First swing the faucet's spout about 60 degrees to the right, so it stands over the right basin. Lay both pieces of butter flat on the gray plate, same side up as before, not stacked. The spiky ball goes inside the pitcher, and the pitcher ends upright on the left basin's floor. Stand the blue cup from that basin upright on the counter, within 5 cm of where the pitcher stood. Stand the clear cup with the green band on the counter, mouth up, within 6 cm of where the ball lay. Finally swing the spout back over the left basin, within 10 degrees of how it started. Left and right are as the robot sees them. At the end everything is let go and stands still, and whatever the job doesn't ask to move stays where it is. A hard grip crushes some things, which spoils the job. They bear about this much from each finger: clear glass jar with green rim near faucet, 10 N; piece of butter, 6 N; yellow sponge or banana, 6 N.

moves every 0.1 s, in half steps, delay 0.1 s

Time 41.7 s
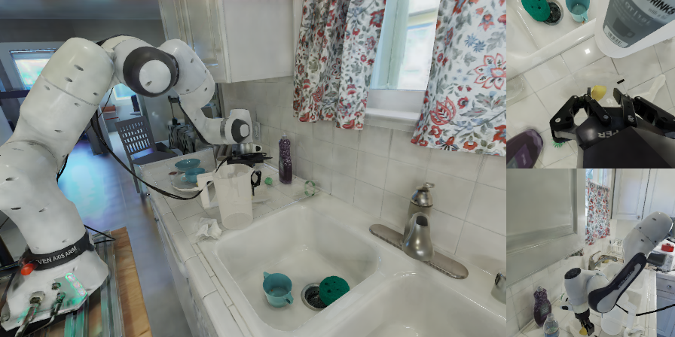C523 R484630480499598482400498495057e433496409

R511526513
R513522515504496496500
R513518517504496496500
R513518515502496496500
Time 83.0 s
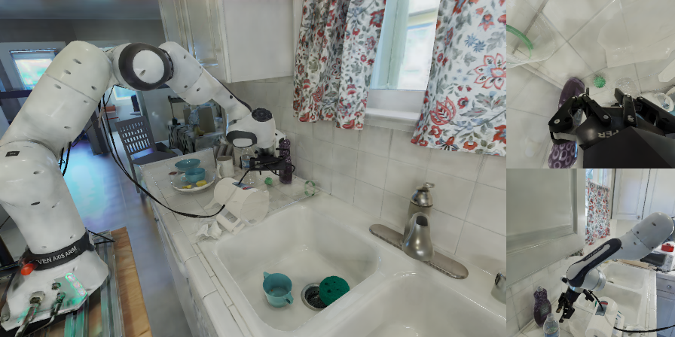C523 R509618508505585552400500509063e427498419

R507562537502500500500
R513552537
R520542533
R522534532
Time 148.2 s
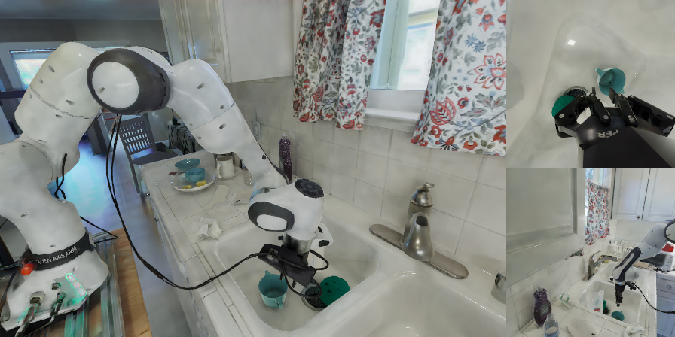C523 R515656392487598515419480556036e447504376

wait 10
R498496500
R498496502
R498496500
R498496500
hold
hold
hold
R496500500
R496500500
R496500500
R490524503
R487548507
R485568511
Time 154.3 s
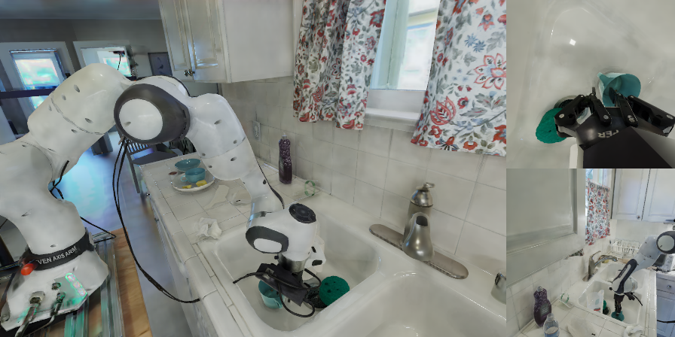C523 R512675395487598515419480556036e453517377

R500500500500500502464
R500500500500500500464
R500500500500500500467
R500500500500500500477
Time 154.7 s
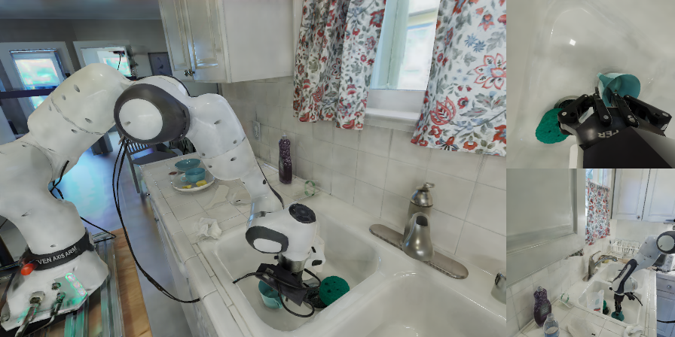C523 R512675395487598515420480556013e453517377

R500500500500500500487
hold
hold
hold
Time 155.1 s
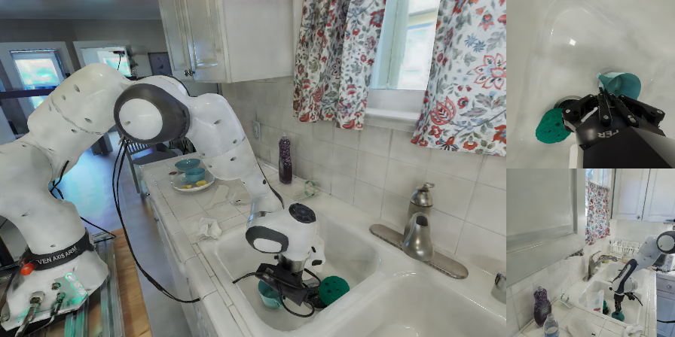C523 R512675395487598515420480556004e452516377

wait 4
R500478498
R500456498
R500434498
R496420498
R492434497
R490456497
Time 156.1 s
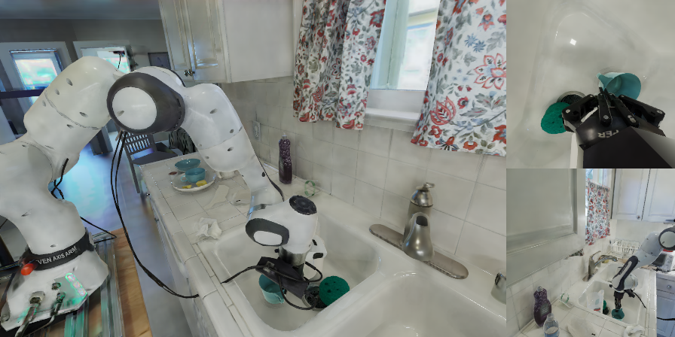C523 R513667395488598515419481556004e451512377

R488478497
R490494497
R492500497
R496500498
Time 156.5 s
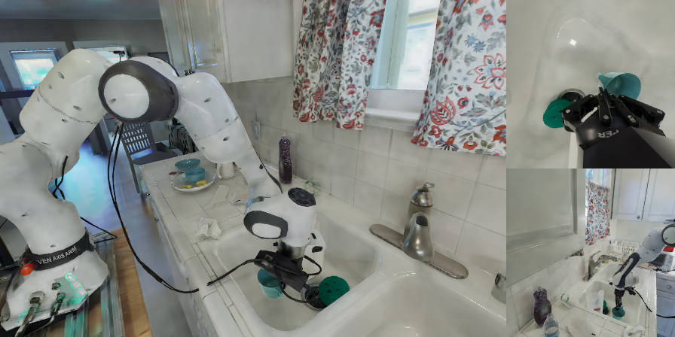C523 R512664395487598515419481556004e449508377

hold
hold
hold
hold
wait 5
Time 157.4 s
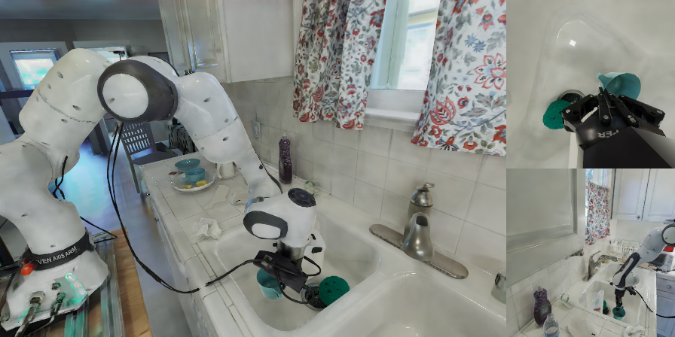C523 R511664394487598515420480556004e449507377

hold
R497476510502502502496
R491452515502504502496
R482414527500508500496
R472382532500510500496
R457362539500512500496
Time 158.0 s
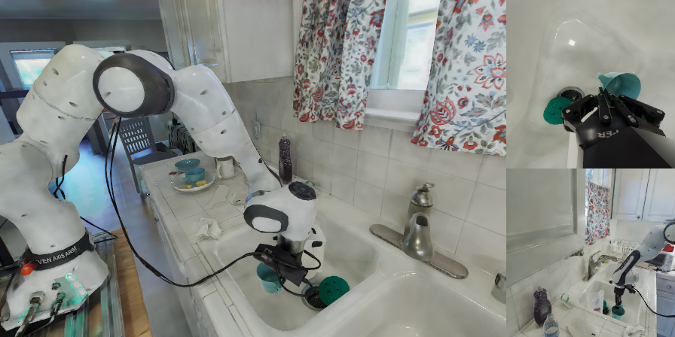C523 R511656398487598516421480558004e445501377

R447352544500512500496
R436354552500516500496
R428360559500518500496
R419374569500522500496
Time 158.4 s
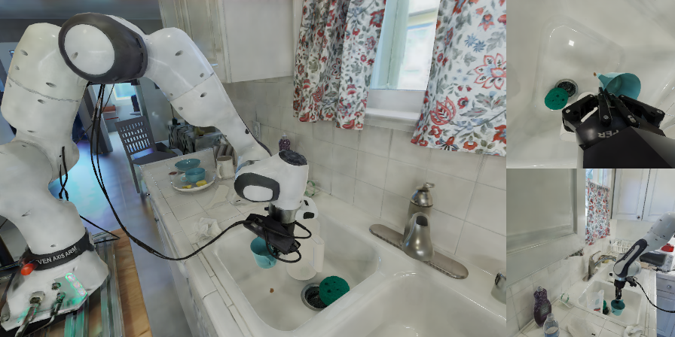C523 R507638404487598517425479562004e436489379

R414386576500524500496
R414412578500526498496
R419434575500526498496
R425450569500524498496
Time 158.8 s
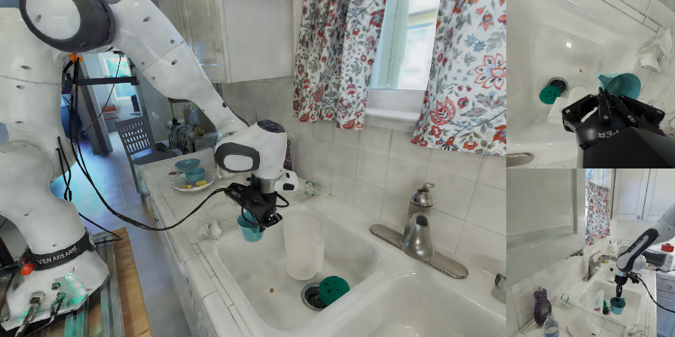C523 R495621417488598518433479571004e422476382

R433464568500524496496
R439472570502526494496
R443476572502526494496
R447488568503524492496
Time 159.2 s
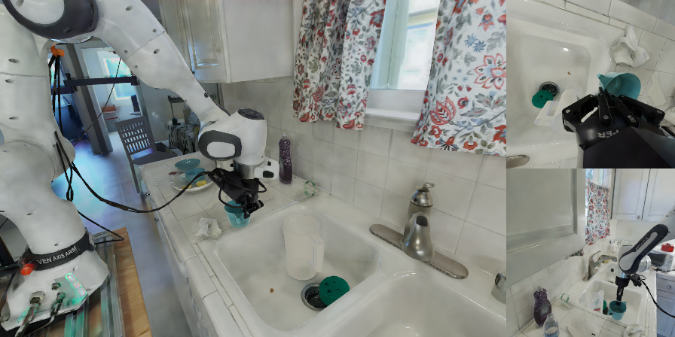C523 R485617426488598518440478577004e414471385

R456496561503522492496
R466502550503520492496
R475504540503518492496
R490502527503512492496
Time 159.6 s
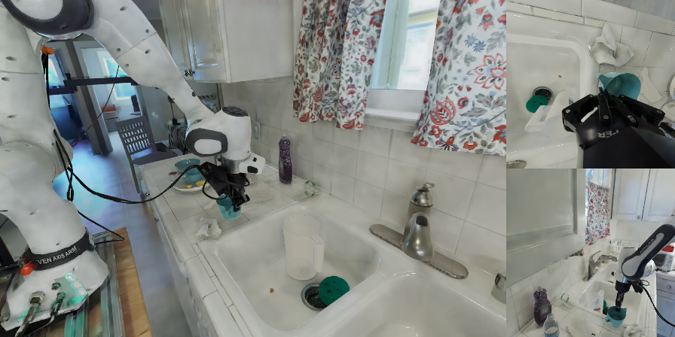C523 R477616435490598519447479582004e410469387

R501508518503510492496
R507514511503506492496
R509518509503506492496
R509522511502506494496
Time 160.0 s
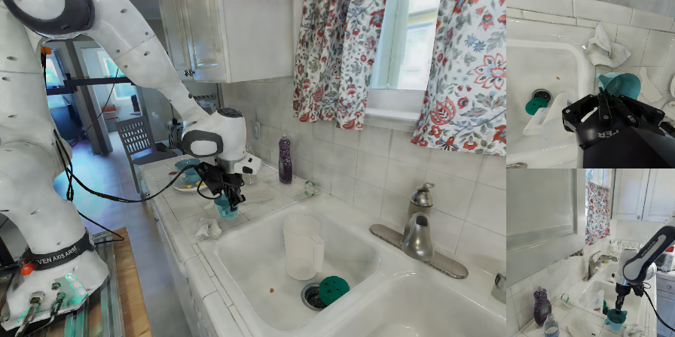C523 R474617436491598519449480584004e409469388

R511526513502506494496
R513530515504504494496
R513532515504504494496
R513526515504504494496
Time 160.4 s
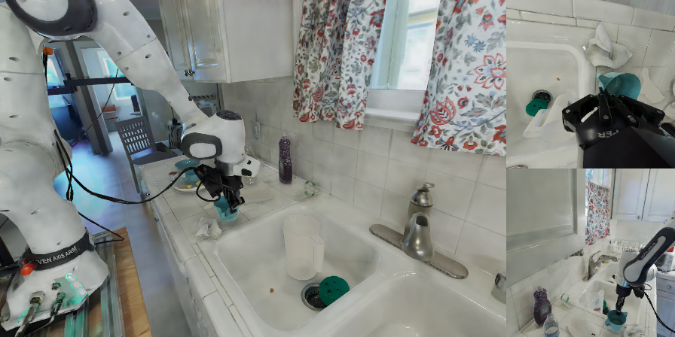C523 R474619436491598519450480584004e410469388

R515520513502502494496
R515514513502502494496
R517510513502502494496
R517510513504502494496
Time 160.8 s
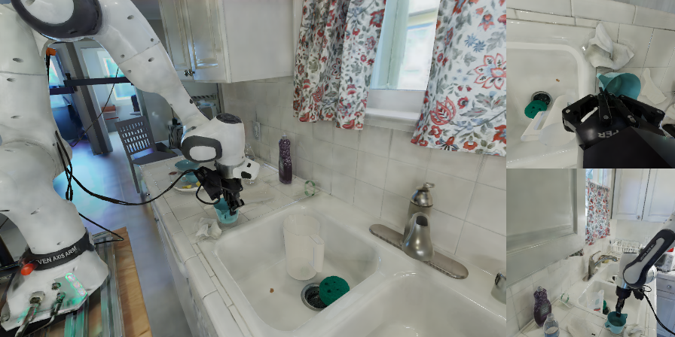C523 R473621436491598519450480584004e412470389

R517510513504502494496
R515510511502502494496
R511508509
R508506507
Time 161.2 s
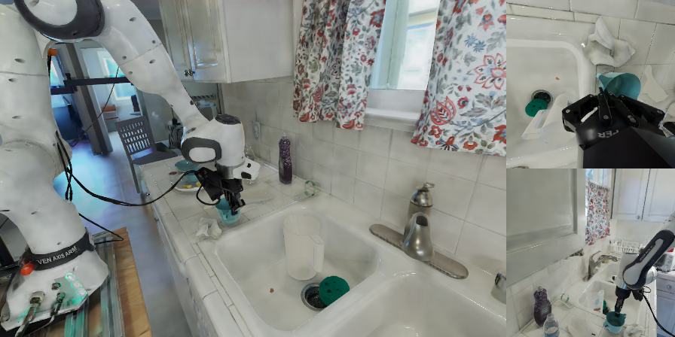C523 R475622437494598519451480585004e412471389

R506502502
R506498500
R506498498
R502498498
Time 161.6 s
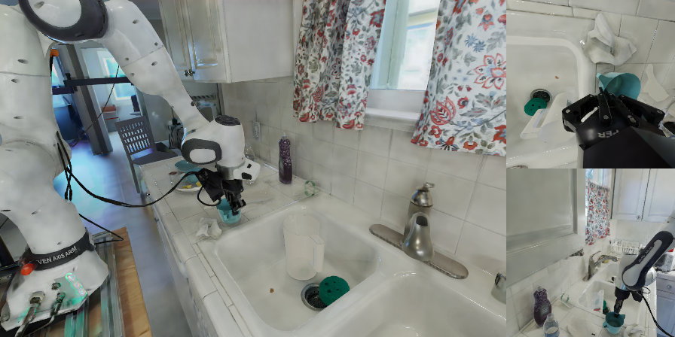C523 R476622438495598520451480585004e413471390

hold
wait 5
R498506498
R496512498
R498510498
